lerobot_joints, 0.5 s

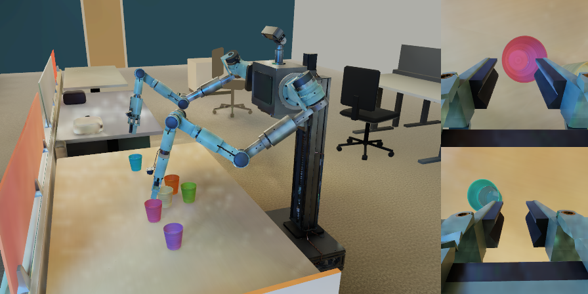R joints 148 -69 -68 -65 17 116 -22, 736 -432 204, 22 17 -96, 29 -95 -10, 25. L joints 31 91 -81 -67 -22 103 -16, 740 266 145, 23 -18 -96, -29 -95 11, 40. Torso joints 610. Base. Head 0 51. Camera 966 1745 884, -31 -89 -34, -94 33 0
{"right_j1.pos": 147.9, "right_j2.pos": -68.7, "right_j3.pos": -68.4, "right_j4.pos": -64.6, "right_j5.pos": 17.1, "right_j6.pos": 116.0, "right_j7.pos": -21.8, "right_grip.pos": 33, "left_j1.pos": 31.4, "left_j2.pos": 91.1, "left_j3.pos": -80.8, "left_j4.pos": -66.6, "left_j5.pos": -22.0, "left_j6.pos": 102.7, "left_j7.pos": -15.7, "left_grip.pos": 54, "t1.pos": 610.4, "forward.pos": 0.0, "left.pos": 0.0, "turn_left.pos": 0.0, "pan.pos": 0.0, "tilt.pos": 51.0}

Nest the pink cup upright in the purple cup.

{"right_j1.pos": 147.9, "right_j2.pos": -68.7, "right_j3.pos": -68.4, "right_j4.pos": -64.6, "right_j5.pos": 17.1, "right_j6.pos": 116.0, "right_j7.pos": -21.8, "right_grip.pos": 35, "left_j1.pos": 33.1, "left_j2.pos": 89.4, "left_j3.pos": -81.4, "left_j4.pos": -70.0, "left_j5.pos": -22.9, "left_j6.pos": 105.0, "left_j7.pos": -16.1, "left_grip.pos": 60, "t1.pos": 610.4, "forward.pos": 0.0, "left.pos": 0.0, "turn_left.pos": 0.2, "pan.pos": 0.0, "tilt.pos": 51.0}
